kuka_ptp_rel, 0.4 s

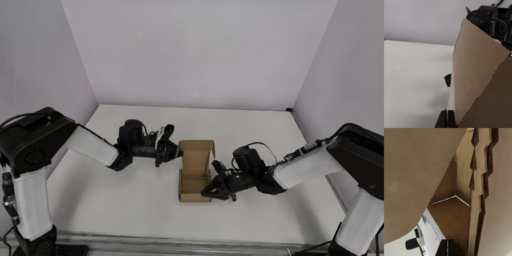R joints 46 102 38 24 -40 62, 193 -44 67, -5 87 -50, 1 -50 -87, 0. L joints -34 111 48 50 52 6, 299 38 148, 5 -99 -15, -100 -6 7, 0. Camera -172 1 675, 75 1 -66, 2 -100 1

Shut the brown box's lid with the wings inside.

R: PTP_REL {A1 0.05, A2 -0.01, A3 -0.43, A4 1.09, A5 -0.92, A6 0.24}
L: PTP_REL {A1 -2.30, A2 -3.06, A3 -3.58, A4 -1.52, A5 -2.51, A6 4.39}
